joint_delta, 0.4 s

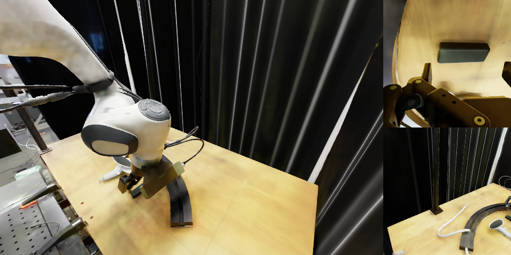R joints -56 24 30 -140 15 147 -129, 411 -114 46, -4 39 -92, -100 1 5, 88. Camera 243 -503 480, 67 57 -49, 64 -77 -3

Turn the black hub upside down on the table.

R727429365466239530850499
